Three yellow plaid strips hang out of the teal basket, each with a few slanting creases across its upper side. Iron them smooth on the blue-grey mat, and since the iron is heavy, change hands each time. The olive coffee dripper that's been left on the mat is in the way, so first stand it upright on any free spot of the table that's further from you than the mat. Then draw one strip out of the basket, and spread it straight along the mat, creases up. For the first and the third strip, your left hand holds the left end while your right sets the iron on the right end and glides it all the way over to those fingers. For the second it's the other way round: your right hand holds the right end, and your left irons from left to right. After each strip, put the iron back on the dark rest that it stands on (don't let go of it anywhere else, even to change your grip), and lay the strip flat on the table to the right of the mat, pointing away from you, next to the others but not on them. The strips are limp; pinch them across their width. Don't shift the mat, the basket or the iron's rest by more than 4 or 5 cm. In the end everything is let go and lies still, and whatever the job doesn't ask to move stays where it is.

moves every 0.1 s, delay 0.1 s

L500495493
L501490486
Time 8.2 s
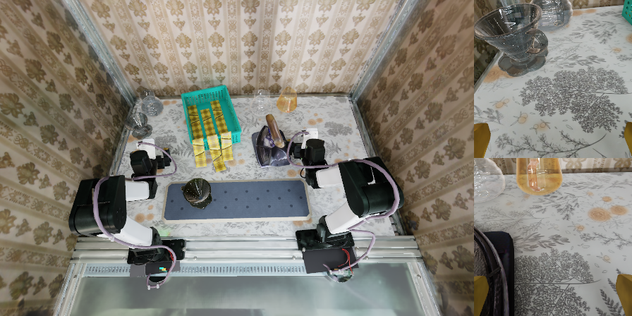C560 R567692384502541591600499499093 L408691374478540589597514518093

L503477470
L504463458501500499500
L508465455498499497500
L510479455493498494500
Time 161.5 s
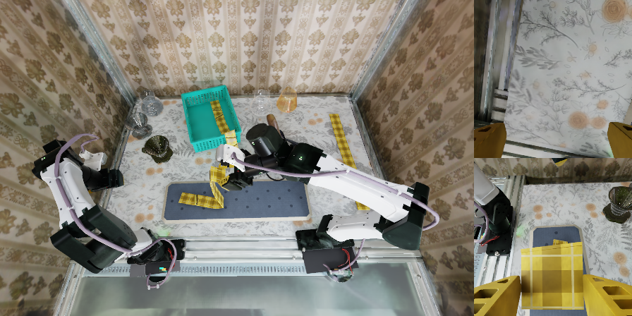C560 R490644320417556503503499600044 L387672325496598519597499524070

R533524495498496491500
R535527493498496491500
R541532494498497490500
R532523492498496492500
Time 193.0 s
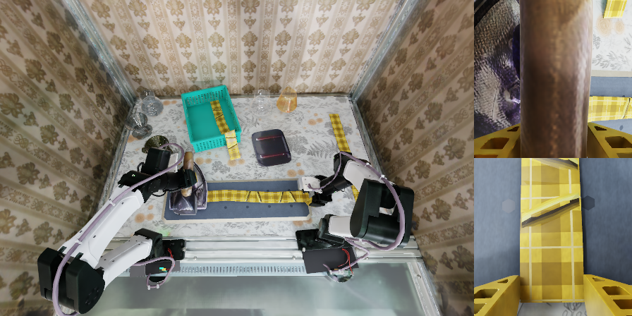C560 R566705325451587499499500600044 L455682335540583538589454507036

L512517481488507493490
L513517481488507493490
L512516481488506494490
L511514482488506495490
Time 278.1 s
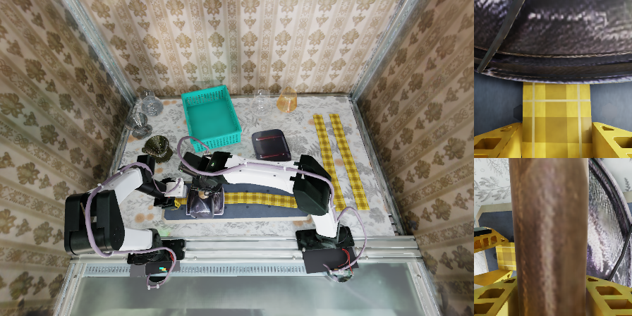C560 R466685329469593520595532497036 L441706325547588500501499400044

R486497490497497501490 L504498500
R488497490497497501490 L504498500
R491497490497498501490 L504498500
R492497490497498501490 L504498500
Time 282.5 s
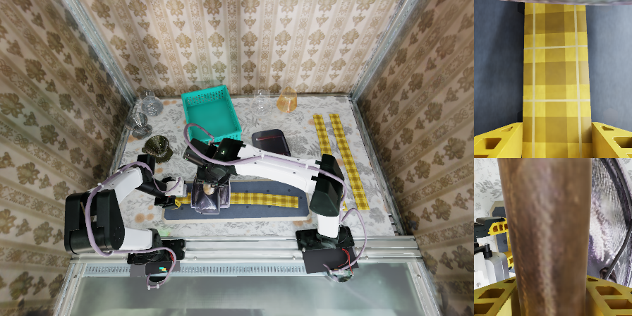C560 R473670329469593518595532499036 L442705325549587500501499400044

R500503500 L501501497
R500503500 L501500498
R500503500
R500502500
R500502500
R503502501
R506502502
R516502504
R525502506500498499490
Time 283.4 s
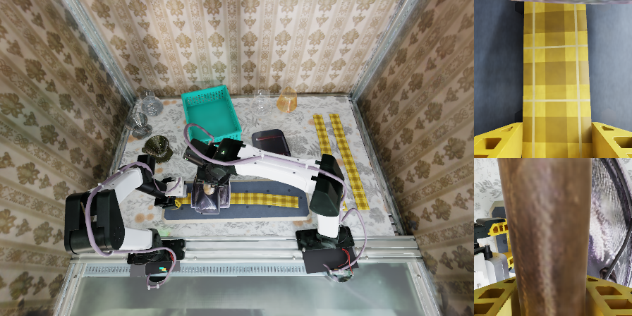C560 R474672329470594518595531499036 L442705325549587500501499400044

R537497511 L500497499
R546486513500496501490 L500496500
R538474510501496504490 L500495501
R536470508502494506490 L500494502
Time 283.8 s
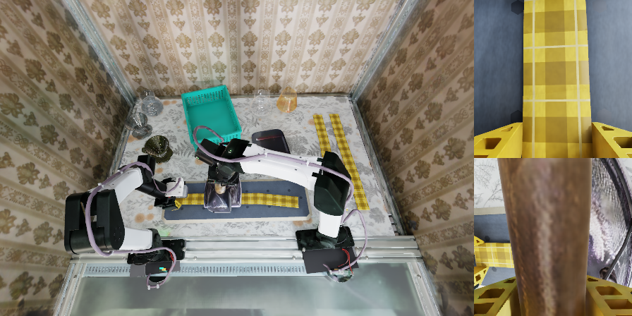C560 R486678334476596517597525496036 L442705324549587498501497400044

R536474506501493506490 L499492504
R542483504499492504490 L499490505
R532488499497493502490 L499490507
R532491503498493501490 L499490508504500500490
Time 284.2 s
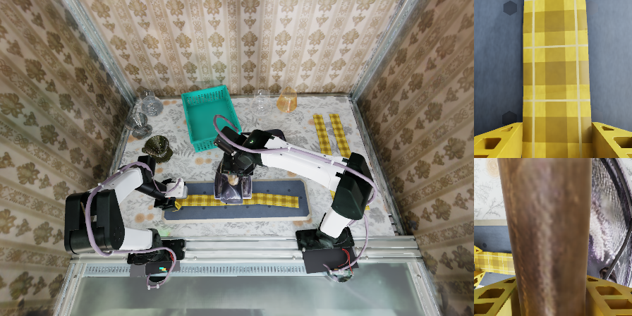C560 R497673339473594519596528498036 L443705323550587496501495400044

R532491505498492502490 L499489509504500500490
R538490506498491503490 L499489510504500500490
R540489512498492503490 L499489510505500500490
R539489515499491503490 L499490510505500500490
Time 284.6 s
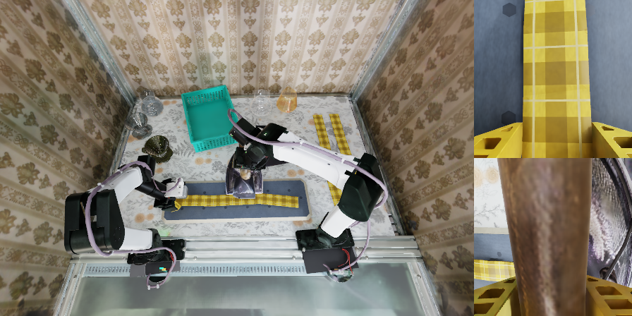C560 R507674346473595518596527499036 L443704323550587495501494400044

R534490513498490503490 L500491509505500500490
R531493512497489503490 L502491510505500500490
R527494511495489503490 L505491510505500500490
R523495509494489504490 L506492509504499500490
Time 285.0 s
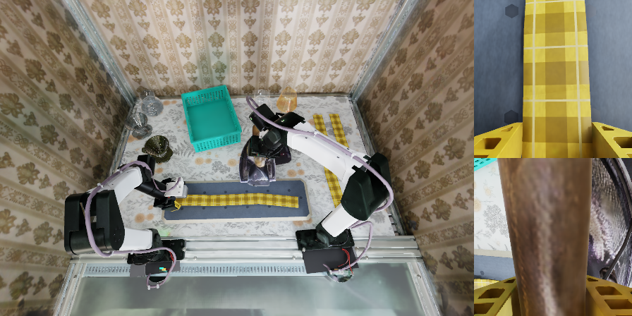C560 R520673357474595520597526501036 L443703323549587496501495400044

R519496513494489504490 L509494508504499500490
R515498518494489504490 L511494508504499500490
R509498519494489505490 L511495509504498500490
R507502522495489505490 L512496510504498500490
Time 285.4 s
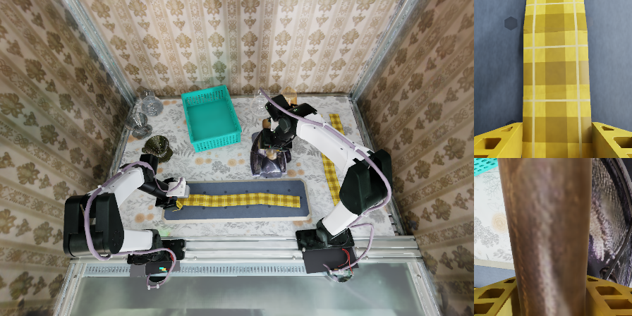C560 R530675365476595518597524503036 L445703323549587495499495400044

R507505522495489506490 L512497511504497500490
R502503513494490507490 L510498511504497500490
R501509511494491507490 L511498511505497500490
R498511509494491507490 L512498511505497500490
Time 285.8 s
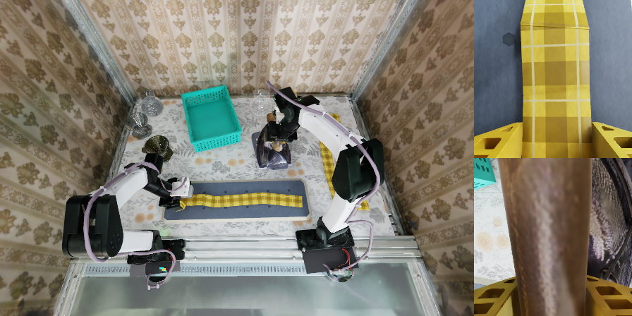C560 R536679374477596517597522506036 L448703323549587494499494400044

R494508505495492508490 L510498511505497500490
R492509504496493509490 L510499510505497499490
R490508502497494509490 L511500510504497499490
R490508499496494509490 L511500509505497499490
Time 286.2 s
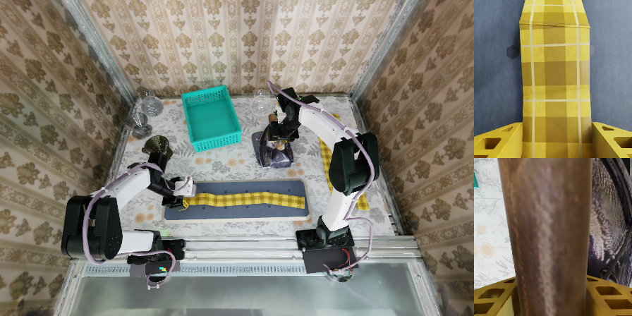C560 R538683378477596516597522509036 L451702323549587495499495400044

R489513495494494509490 L512500509504497499490
R490517491493495508490 L511499509504497500490
R490517488492495508490 L511499509505497500490
R490517486492496507490 L511499510505497500490
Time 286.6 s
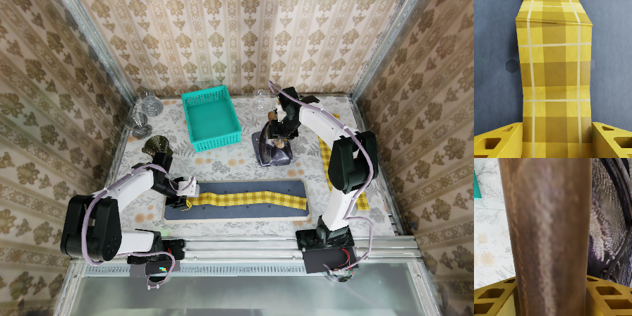C560 R538684381475595519597523510036 L455703323549587494499494400044

R490518485491495507490 L510499510505497500490
R490518484491495506490 L510500510505497500490
R491518482490495506490 L507500510505497500490
R491517482490495506490 L507500510505497500490
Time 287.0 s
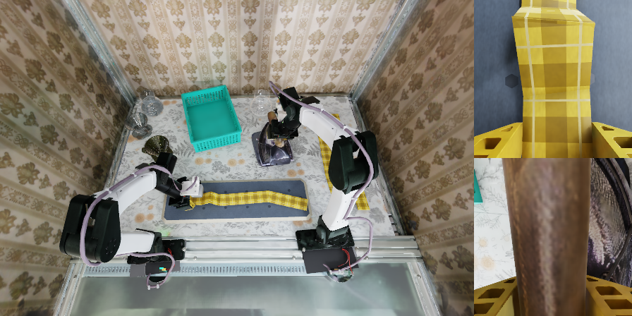C560 R538684382475595520597524511036 L457702323549587495500494400044

R491517481489495506490 L506500510505498500490
R491517480489495506490 L505500509505498500490
R491517480489495506490 L503500509505498500490
R491516481489496505490 L502500510505498500490
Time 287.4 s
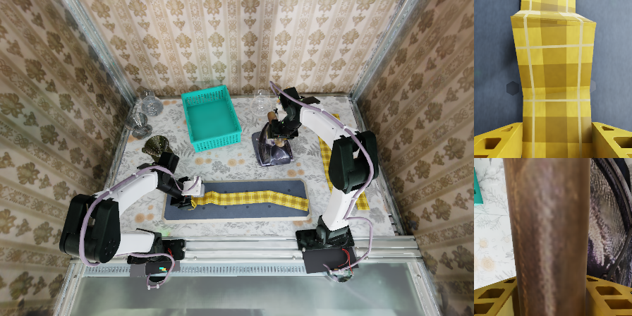C560 R538685382473594520596525511036 L458702323549587495500494400044

R491515480490496504490 L502500509505498500490
R491515480490496503490 L502500509505498500490
R492514480490497503490 L502500508505499500490
R492514479489497503490 L501500506504499501490
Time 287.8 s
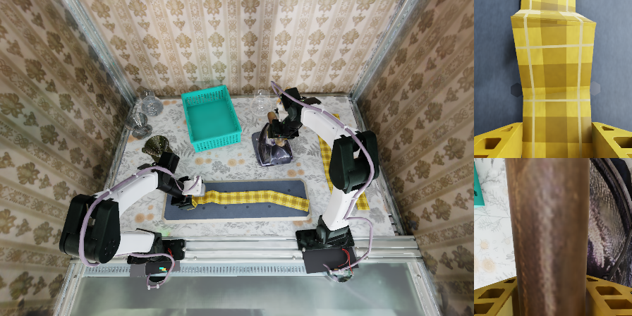C560 R538685383472594521596526512036 L459702324550587497501496400044

R492514479489497502490 L500500505
R492514478488497502490 L499501502
R492513478489497502490
R492513478489497502490
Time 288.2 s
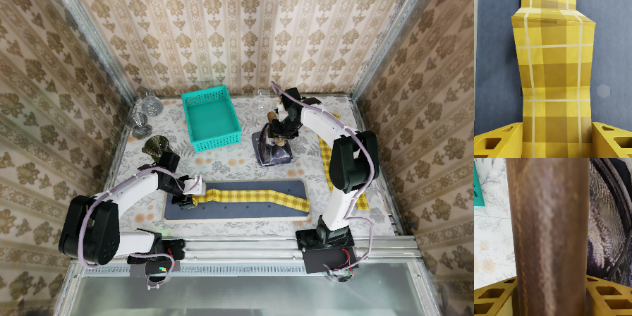C560 R538685383472593521596526512036 L459702326549587500502499400044

R492514478488497502490
R492513478488497502490
R492513478488497502490
R494511482489497502540
R495509486489497502540
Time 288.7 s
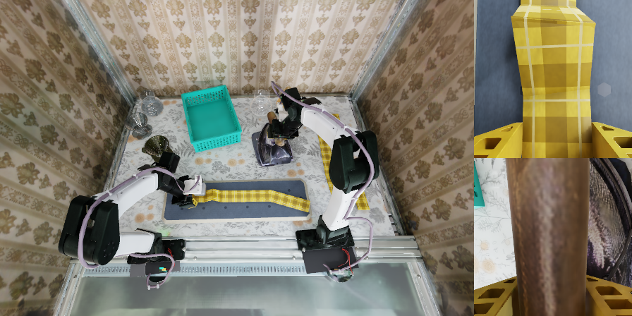C560 R538685383471593521596527512041 L459703326549587500502499400044

R497507488489497502535
R502507492489499500500
R508512491488500497500
R509512492488500497500
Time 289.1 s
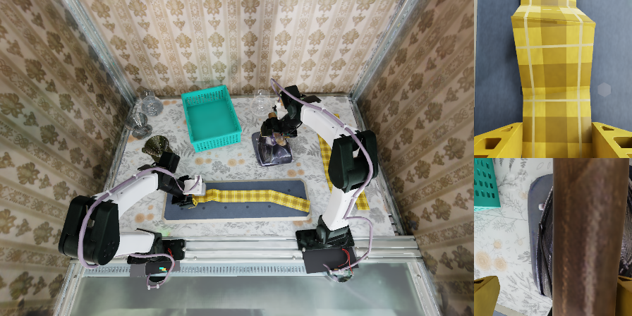C560 R535683384467592520594531515076 L459703326549587500502499400044

R509511493488500497500
R510511492489501497500
R510512489489501497500
R510514486488501497500
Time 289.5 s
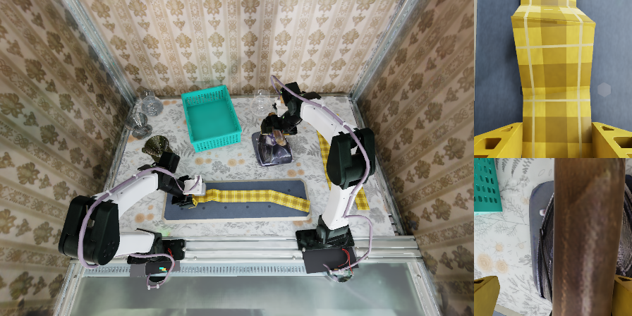C560 R535682386466592520594531517076 L459703326549587500502499400044

R509515486488502496500
R509515486488502496500
R509515485488502496500
R509515485488502496500
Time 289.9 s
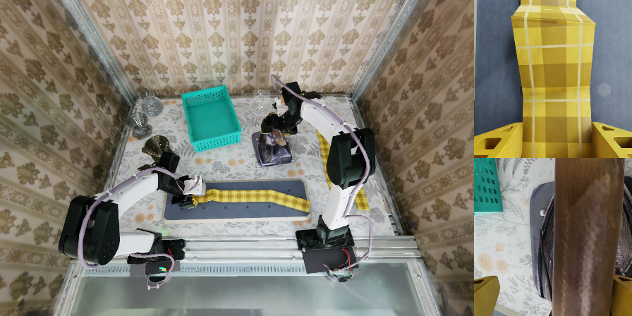C560 R535682386466592520593531517076 L459703326549587500502499400044

R509515485489502496500
R509513485490502497500
R508509487492502497500
R507505490494502498500
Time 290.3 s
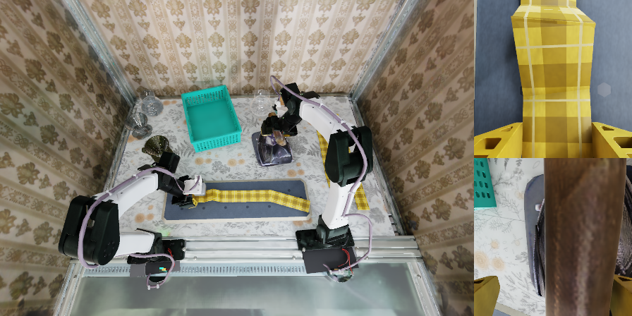C560 R536684385467593515594531514076 L459703326549587500502499400044

R504504492496501498500
R502503496
R502502498
R501502500
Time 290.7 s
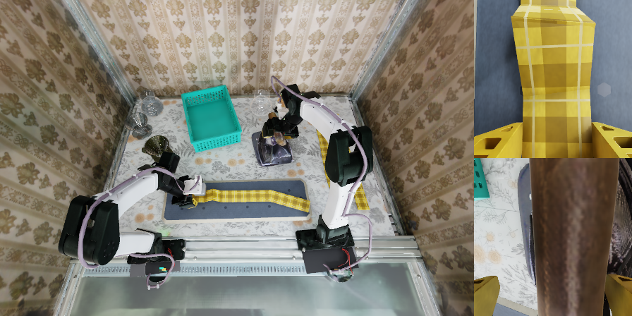C560 R537685383468594511594530513076 L459703326549587500502499400044

hold
hold
R503493500 L500500500500500500518
R505484499 L500500500499500500518
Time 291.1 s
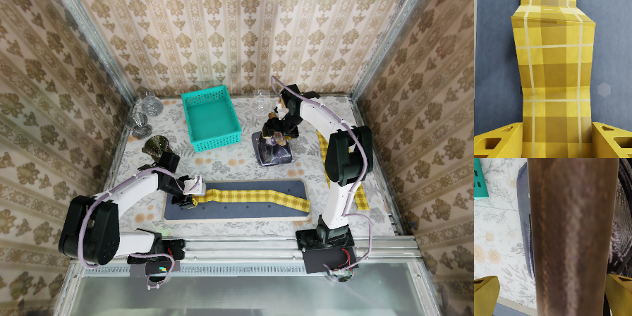C560 R537685383468594511594530513076 L459703326549587500502499400044

R509471496501499499500 L497493500499500500517
R512459493502498500500 L494487499
R513457490502497499500 L493482501
R514461479504491499500 L487471504501497499500
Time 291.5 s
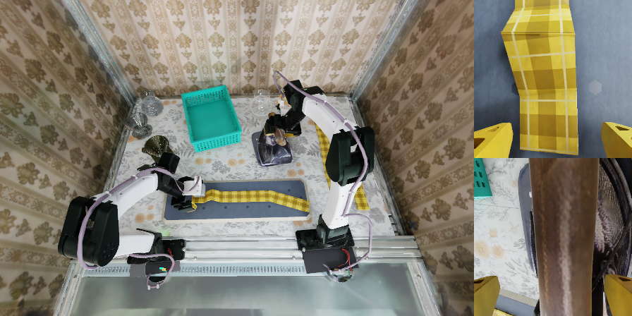C560 R540679382469595509595530511076 L458701324548588498502496400061

R515464470507486499500 L480463506501494500500
R515468467508485499500 L478463503500493500500
R517477460508481499500 L476470500498489501500
R518486457508478498500 L473478497496485501500
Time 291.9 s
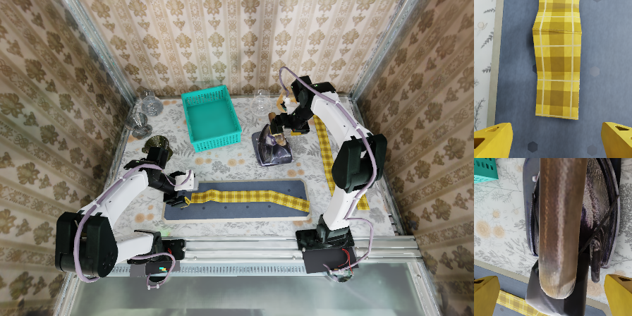C560 R544671375469594511593528522076 L452691326548588504511499401061

R514492463506481498500 L478485497496486501500
R513491463507480499500 L477486500496484502500
R513490462509478499500 L475487503496481503500
R511492466508481500500 L477489505497483503500
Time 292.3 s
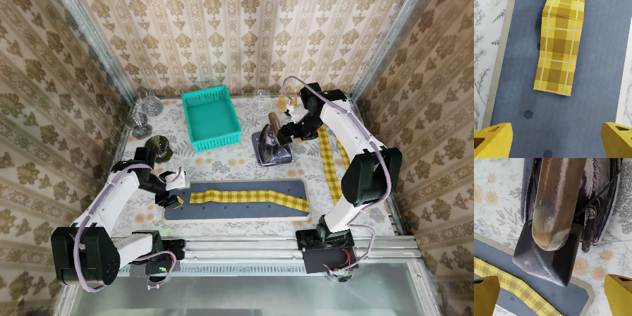C560 R550671364470595509589524539076 L445688324546588507526495403061

R512491465509479500500 L475488504497481503500
R513494462509477500500 L473488504497479504500
R510497466507480500500 L477489504498482503500
R510499464508479500500 L476488504497481504500
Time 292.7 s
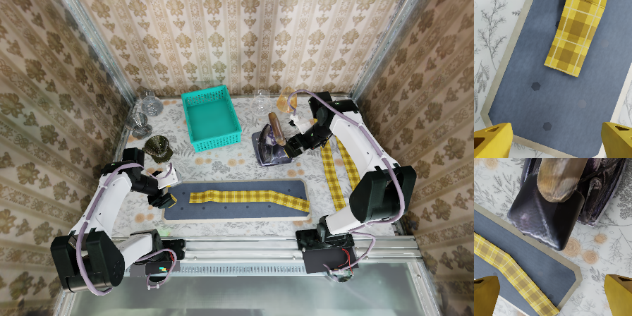C560 R555670354471595510581520555076 L438687325542590513543493410061

R510504463508477500500 L473488504496479503500
R509505467507481500500 L475488505497481503500
R509508468508480501500 L474488504498481504505
R509514468508478501500 L474488503497481504505
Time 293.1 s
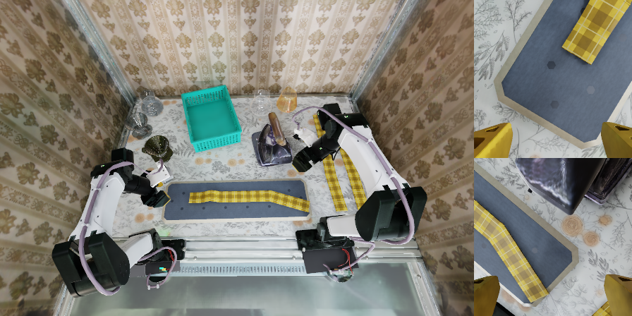C560 R559672344471595509572515568076 L432685325538591517558491419063

R508516470507480501500 L475489503498481504500
R506518474509479501495 L475488504497481504500
R506521476511478502495 L474489503497481504500
R507524477511479502500 L473488504497481504500
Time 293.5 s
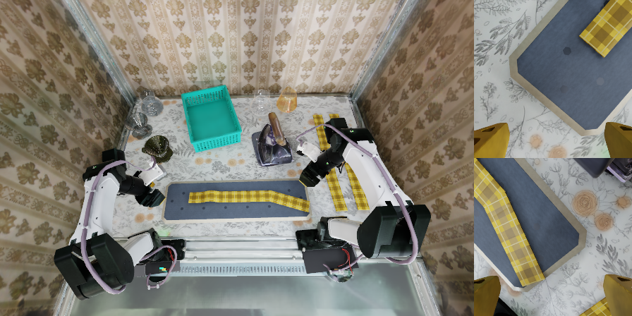C560 R564680334472596506560513579072 L425683325532592520571490430065

R507525478511479502500 L472489503497480504500
R506527480512478501500 L472489503497479503500
R505526481512478501500 L473490503497480503500
R504522485511480502500 L469489503496478504500
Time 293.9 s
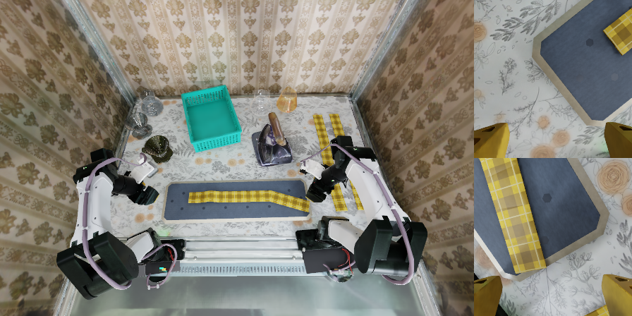C560 R568690325471596505547509588072 L418681325526594524583491445065

R503518489511482502500 L466488502495475504500
R499511495509487502500 L462488502495472504500
R496504499508490502500 L460489502494471504500
R495499503507493503500 L460490502494471504500
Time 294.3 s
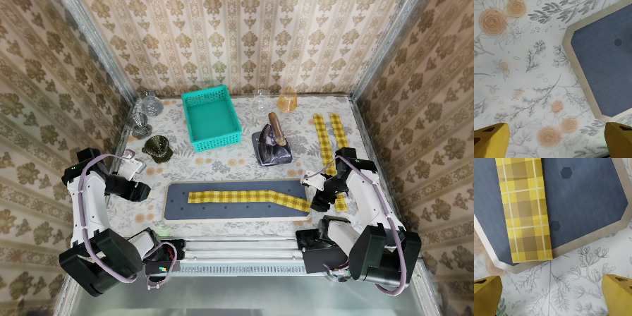C560 R570694321471596506537505593072 L409677325517595526594492466065

R495499502506495503500 L460489502494471504500
R494499501505496503500 L460489501494471504505
R494499501505497503500 L462490501494473504505
R495500500504498503500 L469492500495478504500
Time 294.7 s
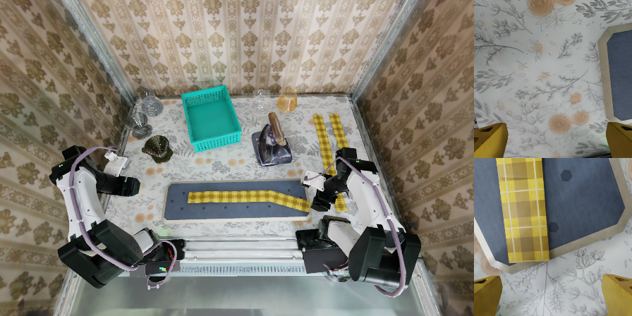C560 R570694322470595509534502594072 L399675326508597525599494492070

R496501500502498502500 L473494500495481504500
R498501500 L475494500496482503500
L475494501497484503500
L476494501497485503500
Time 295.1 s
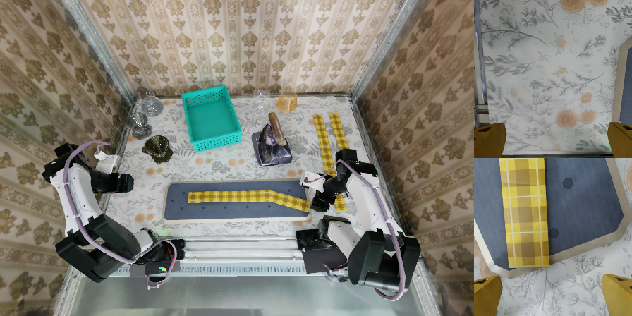C560 R569694322469594510532500595072 L394674325503597522600495507070

L478494501497487503500
L481495501498490503500
L481495501498490503500
L481495501498490503500
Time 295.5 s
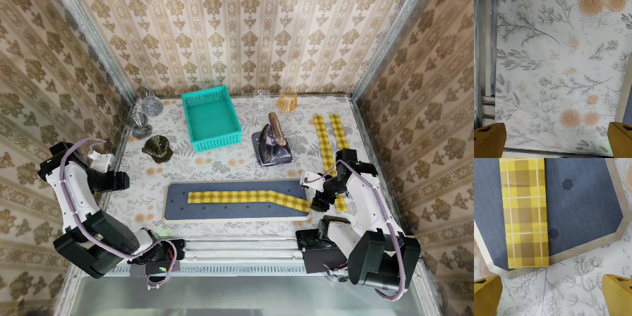C560 R569694322468594510532500595072 L392673325501598521599496515070

L480495501498489503500
L482496501498491503500
L485497501498493503500
L487497501499495503500
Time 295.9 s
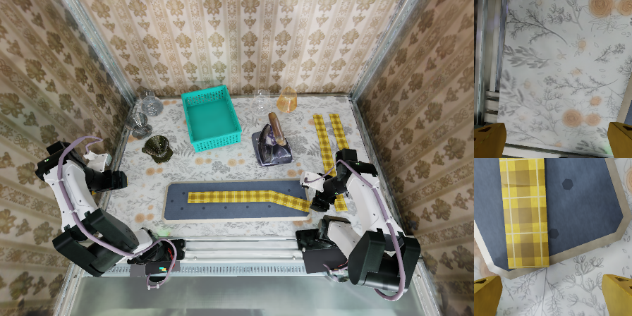C560 R569694322468594510532500595072 L390672325499598520598497520070

L487497502499496502500
L488497502499496502500
L488497502499496502500
L490497502499497502500
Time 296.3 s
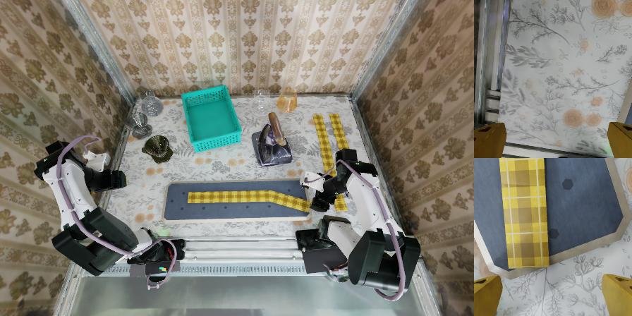C560 R569694322468594510532500595072 L388672325498598520598497522070

L493498501
L496499500
hold
hold
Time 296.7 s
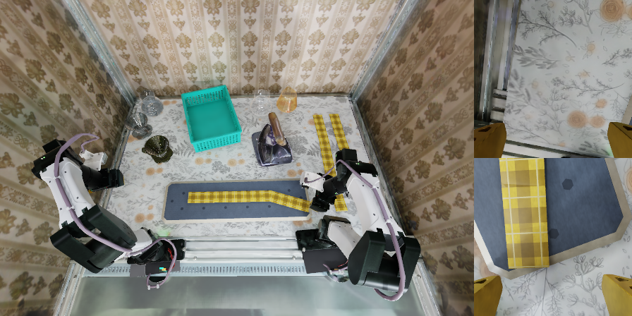C560 R569694322468594510532500595072 L387671325497598519597499524070

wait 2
R496507496
R492514491500499500500
R491519490
R492516495502499499500
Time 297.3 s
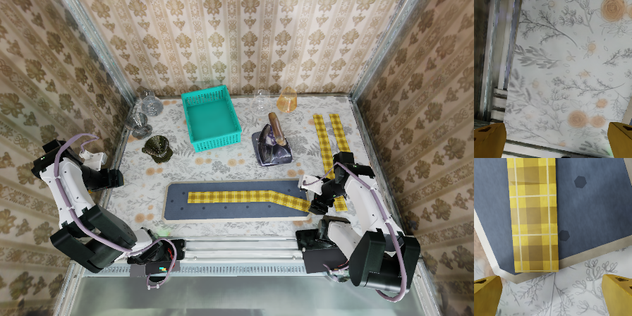C560 R567699318468594507530504595072 L387671325497598519597499524070

R495513500503500499500
R496510502503501499500
R498508503504501499500
R498506503504501499500
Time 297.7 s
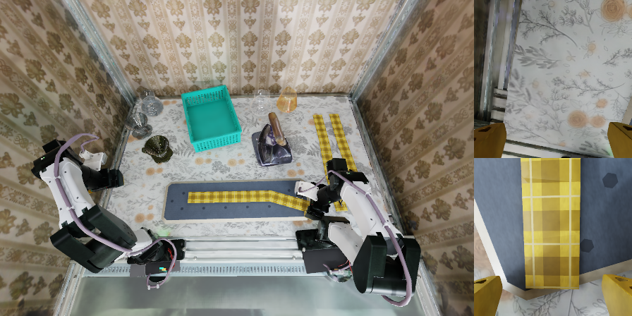C560 R565703316467594506529504596072 L387671325497598519597499524070

R499504504504501499500
R500505504503501499500
R500506504503501499500
R501506503503501499500
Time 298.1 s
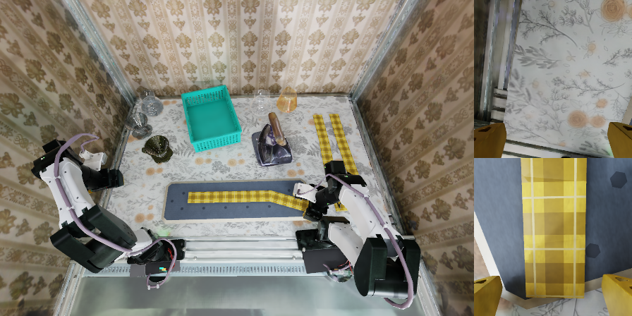C560 R565706316467594507529503596072 L387671325497598519597499524070

R501503504
R501500505503501499500
R501500504
R501500503
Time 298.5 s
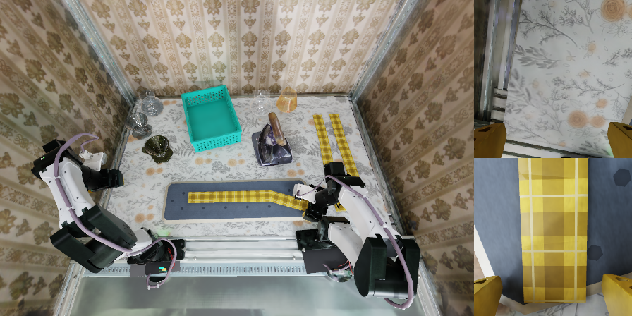C560 R565706316468594508529502596072 L387671325497598519597499524070

R501500503
R501500502
hold
hold
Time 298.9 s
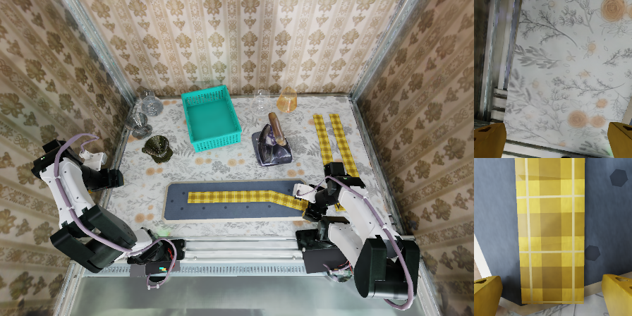C560 R565706316468594509530501595072 L387671325497598519597499524070

hold
hold
R501500501500500499495
R500501501500500499495
R500501501500500500495
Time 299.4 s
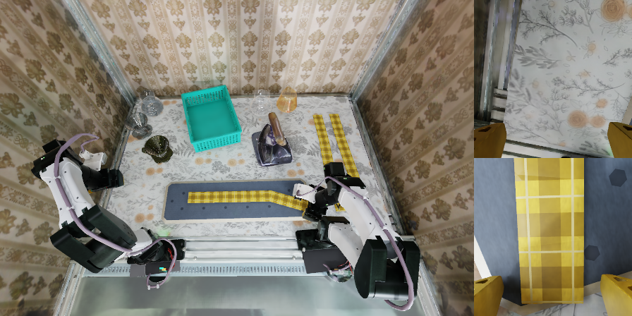C560 R564706316468594509530501595068 L387671325497598519597499524070

R500501501500500500495
R500501501500500500495
R500501501500499500495
R500501500500499500495
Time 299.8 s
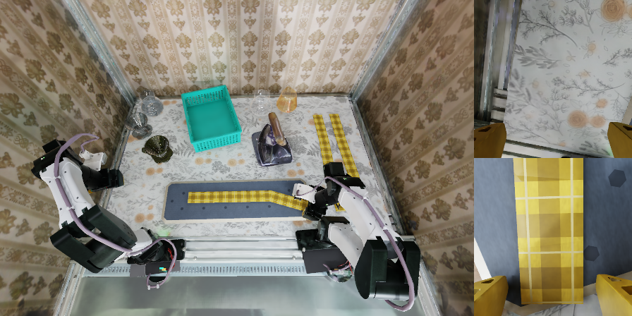C560 R564706316468594509530501595062 L387671325497598519597499524070

R500501500500499500495
R500501500500499500495
R500502500500499500495
R500502500500499500495
